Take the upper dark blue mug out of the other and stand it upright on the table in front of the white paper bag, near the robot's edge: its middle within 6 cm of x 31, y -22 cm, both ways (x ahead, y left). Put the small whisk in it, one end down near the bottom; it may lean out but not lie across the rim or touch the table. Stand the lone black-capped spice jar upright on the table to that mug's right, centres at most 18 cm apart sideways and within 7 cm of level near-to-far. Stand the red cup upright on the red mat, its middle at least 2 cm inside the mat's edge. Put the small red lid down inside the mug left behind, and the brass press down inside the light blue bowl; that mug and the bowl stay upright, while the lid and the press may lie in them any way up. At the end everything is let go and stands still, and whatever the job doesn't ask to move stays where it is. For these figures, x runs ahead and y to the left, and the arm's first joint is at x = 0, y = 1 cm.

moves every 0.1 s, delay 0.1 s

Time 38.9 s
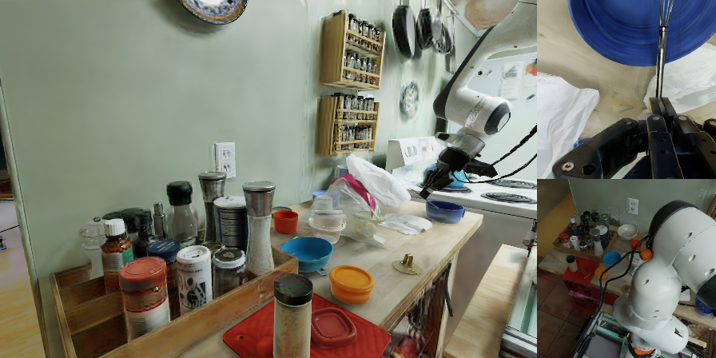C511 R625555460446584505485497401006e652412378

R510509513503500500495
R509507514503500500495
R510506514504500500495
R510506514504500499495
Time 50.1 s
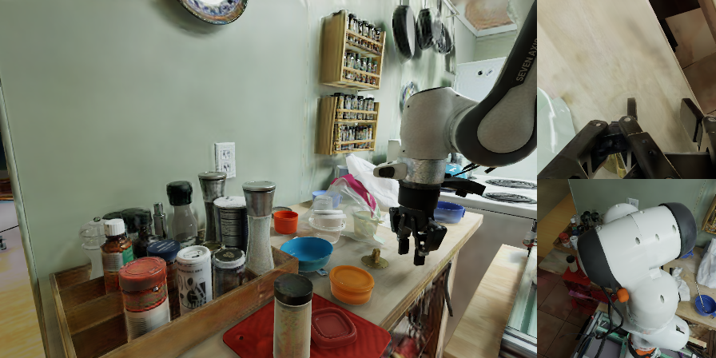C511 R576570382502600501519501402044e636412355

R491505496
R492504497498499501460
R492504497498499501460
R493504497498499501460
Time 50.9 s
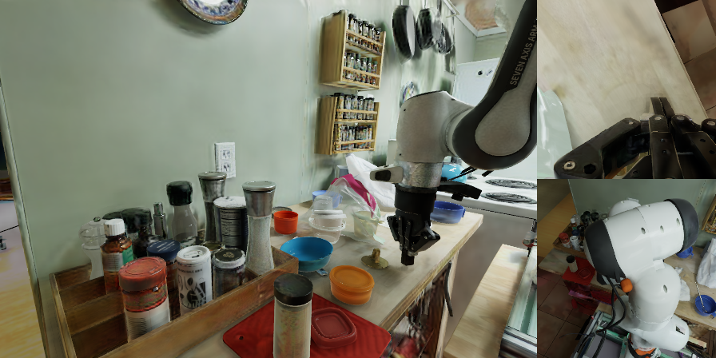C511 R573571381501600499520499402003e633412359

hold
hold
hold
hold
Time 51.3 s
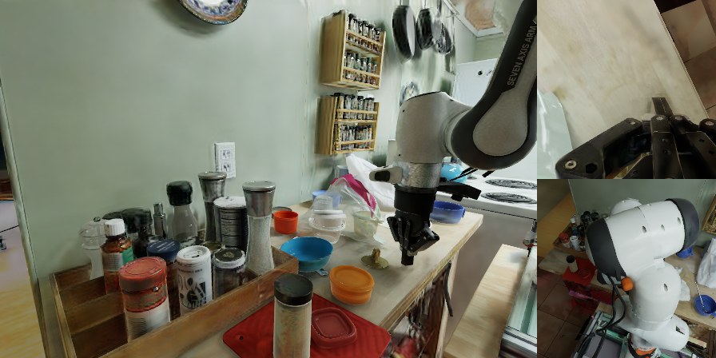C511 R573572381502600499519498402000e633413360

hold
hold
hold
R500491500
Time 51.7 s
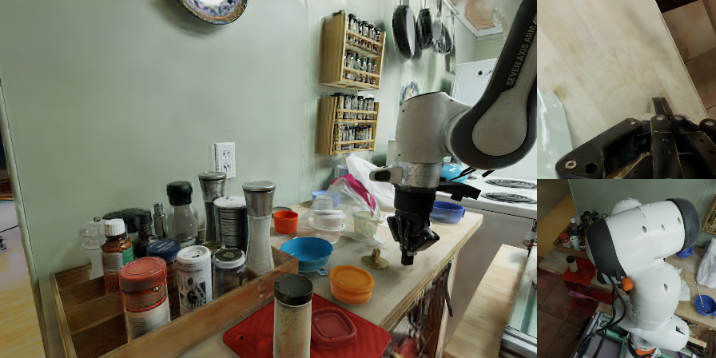C511 R573572382501600499520498402000e633413360

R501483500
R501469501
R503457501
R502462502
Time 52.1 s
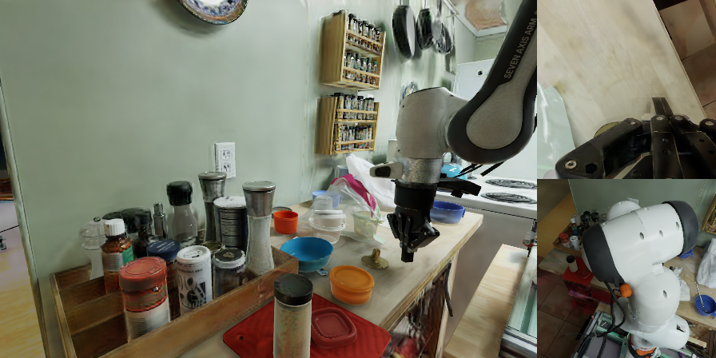C511 R573569381501600497520497402000e637412356

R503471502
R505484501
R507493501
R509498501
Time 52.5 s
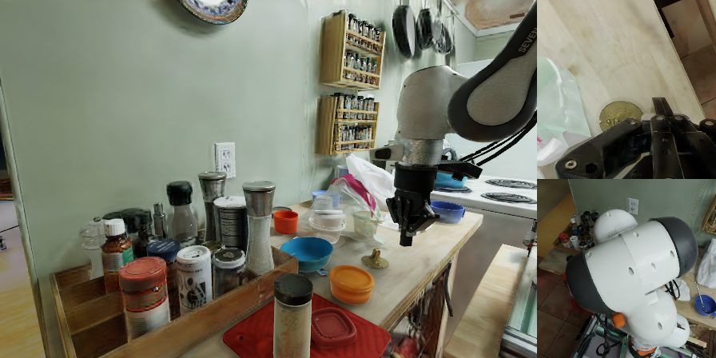C511 R571560381499600499521500402000e646412348

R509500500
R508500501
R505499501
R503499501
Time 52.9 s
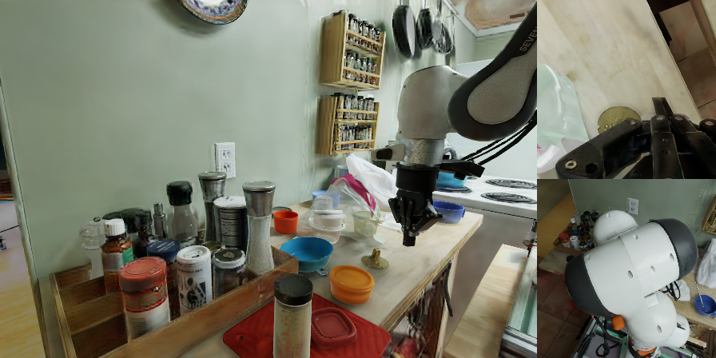C511 R573560381501600499520498402000e647412347

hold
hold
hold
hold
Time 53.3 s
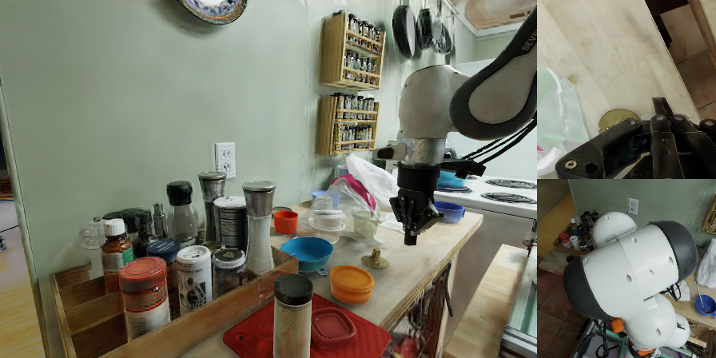C511 R574560381501600499520499402000e648413346

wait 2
R497500501500508500500
R495499502501516500500
R492498503501523500500
R490497503501527500500
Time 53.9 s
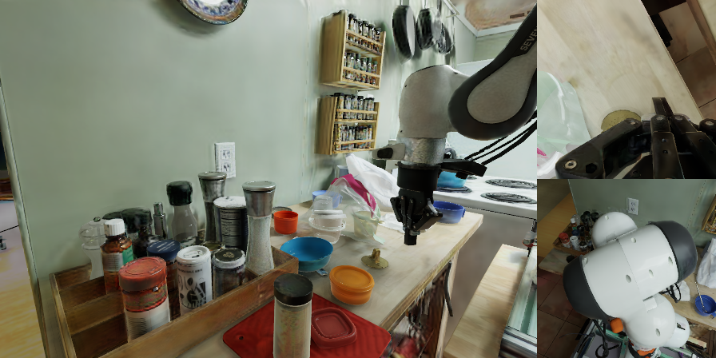C511 R574560382501600499513499401000e648413346

R487496502501529500500
R487496502500529500500
R487496502500530500500
R487496502500530500500
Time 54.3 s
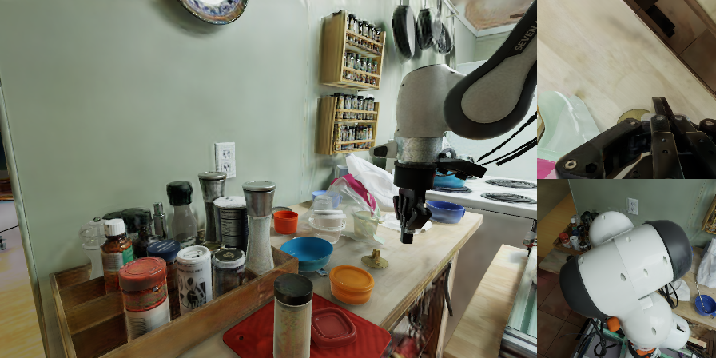C511 R572560383501600500487500401000e646413345

R487496502500530500540
R486496501500530499540
R486496501499530499540
R486496501499530500532
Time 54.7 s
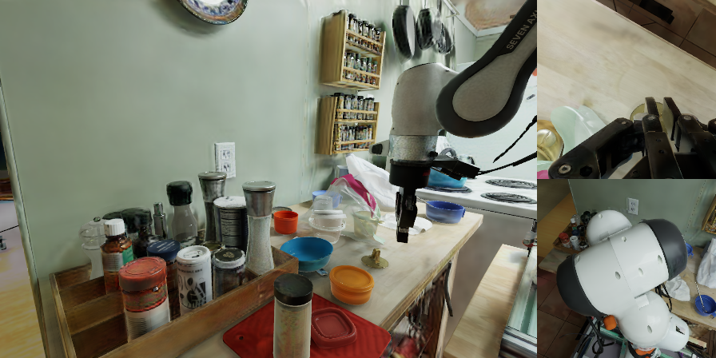C511 R570559384500600500461500408017e645413344

R486497501499530500523
R486497501500530500514
R486497500500530500505
R486497500499530500500
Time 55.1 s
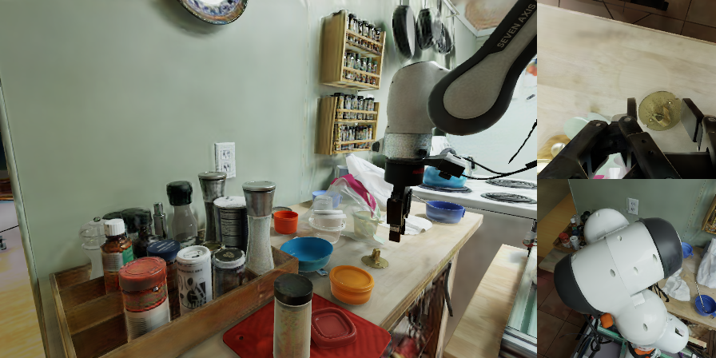C511 R568558385500600500437500422045e643414343

R486497500499530500500
R486496501499530500500
R486496501499530500500
R486496501499530500500
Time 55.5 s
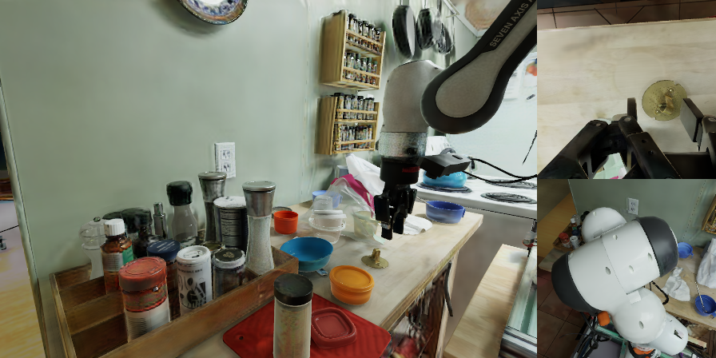C511 R566557386500600500418500442045e641414342

R486496501499530500500
R485496501499530500500
R485496501500525500500
R484495501500520500500
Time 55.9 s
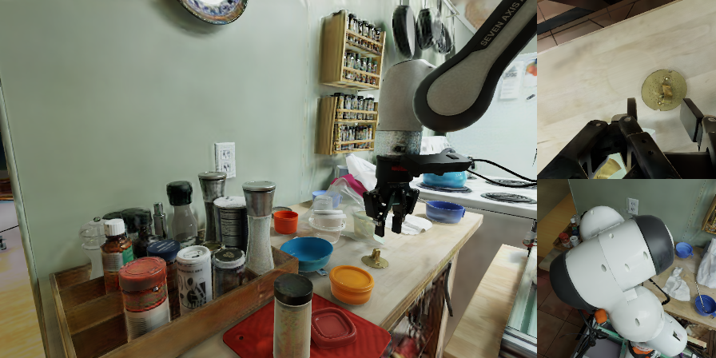C511 R564557387499600500406499466045e640414341

R484495501499516500500
R484495501499514499500
R487496500499511499500
R489497499499507499500e493501501
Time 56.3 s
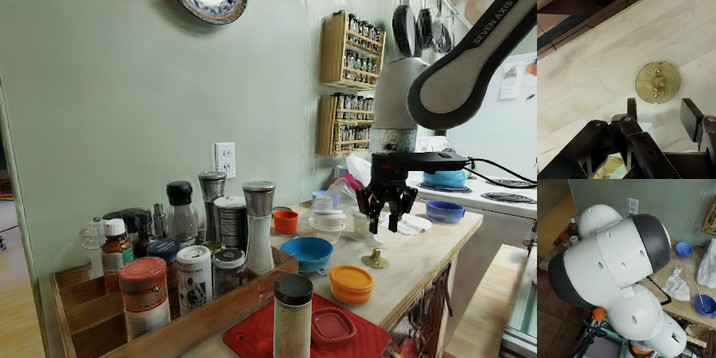C511 R561556387499600500402499480045e638415341

R492498499499505499500
R493499499500504500500
R493498499500503500500
R492498498500503500500
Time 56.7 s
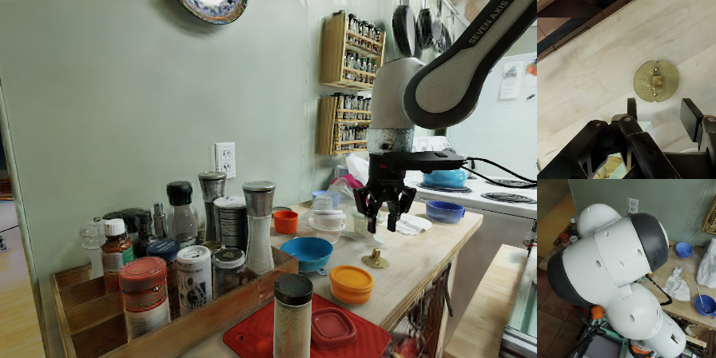C511 R561556388500600500402500483045e637415341

R493498498
R495498499
R498499500
hold
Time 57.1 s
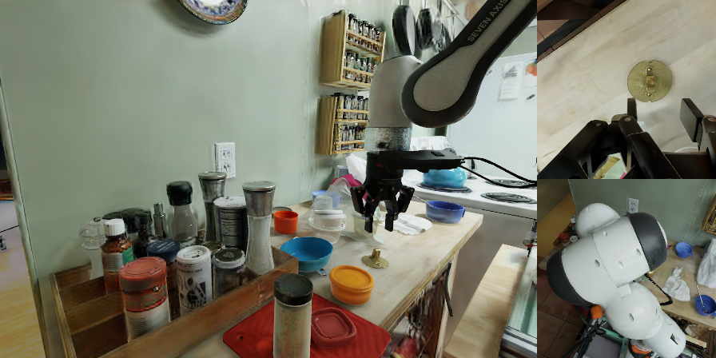C511 R559555387500600500401500485045e637415340

hold
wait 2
R500511500500497500500
R500521499500495500500
R499531499499495500500
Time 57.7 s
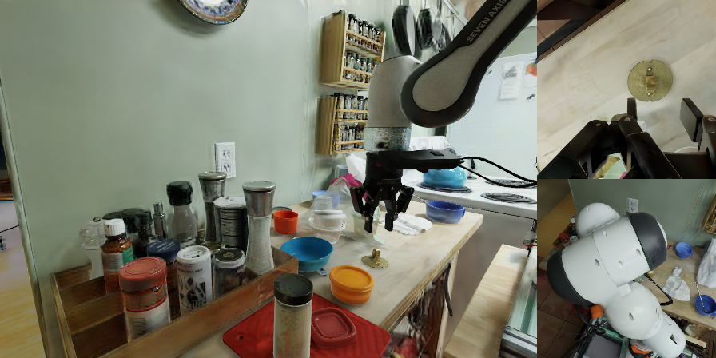C511 R559556387501600501401501484045e636415342

R497538499499496502500
R497539498498498503500
R495537495496499504500
R493528491495500505500
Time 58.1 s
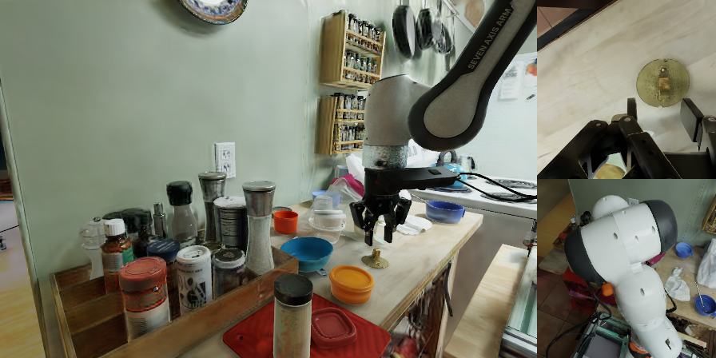C511 R561565390504600505402505480045e630414354

R490522487493500506500e500506598
R491518484492501506500e500508574
R492514481492501505500
R492508481494500504500
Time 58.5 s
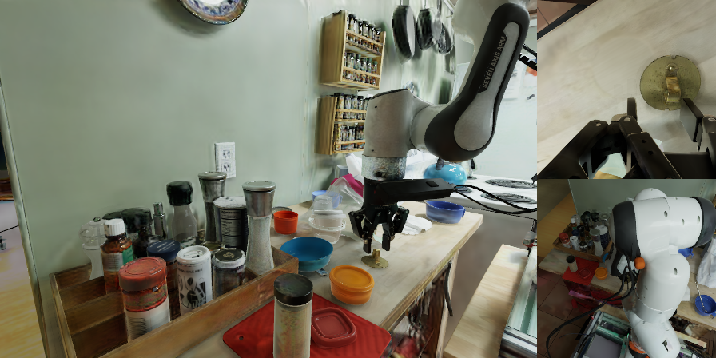C511 R561570391503600504402504480045e629414375

R491504485497499503500
R492502488499499503460
R493502490499499503460
R496502492499499503460
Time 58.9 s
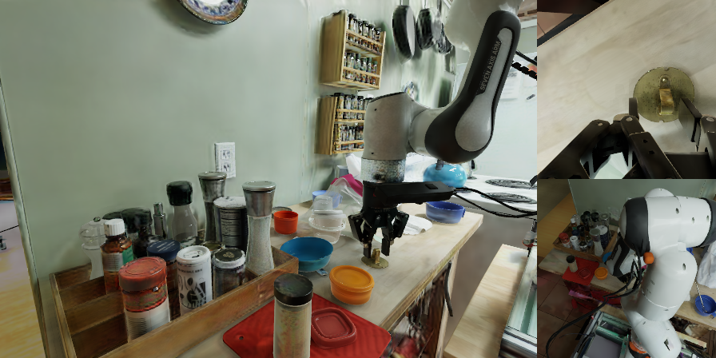C511 R560571389502600501402502481042e629415380

R498502495499500502469
R501502498499500501478
R503502499499500500488
R504502498499500500490
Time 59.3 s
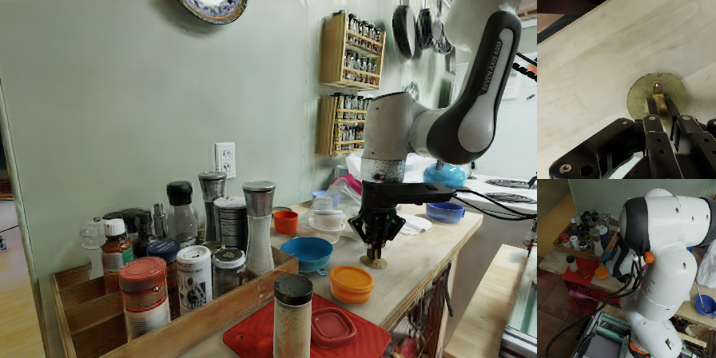C511 R557571387499600501402499480011e628415380

R504502498499500499490
R504502498499500499490
R504502499
R504502499
R504502499
R504502499
R504495498
R502489498
R503488499
R501482502503498499490
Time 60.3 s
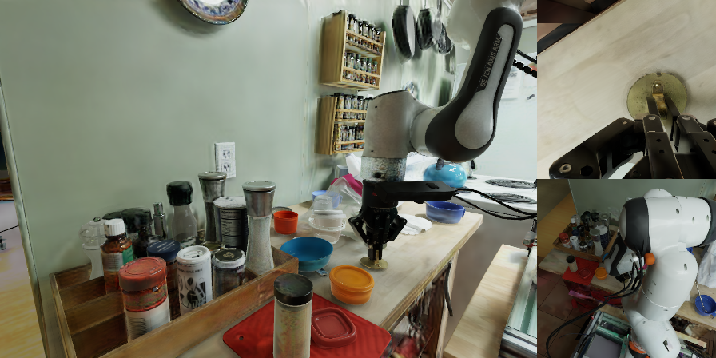C511 R557570385498600496402497482011e629415378

R502478504505497497490e527496509
R498471501507497497490e537498530
R492462496507497498490e547500552
R491464494504497499490e548501564
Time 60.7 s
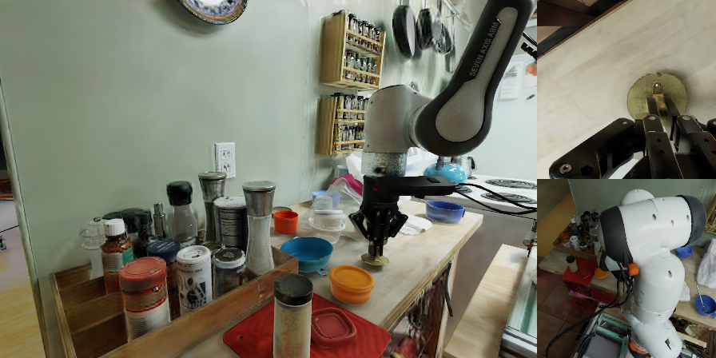C511 R557567385499600497402498482011e629414368

R491467493e546502572
R492471492e544503576
R493475492e540504578
R495479492e536505579
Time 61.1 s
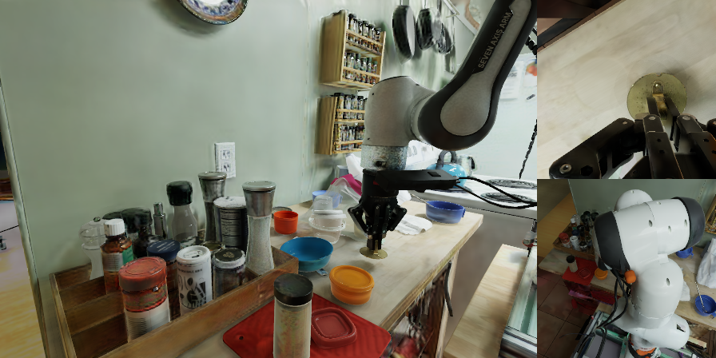C511 R556564385498600500402498480011e631413364

R497483492e533505578
R499486493e530506575
R500488493e527506572
R501490493499501497490e525507569
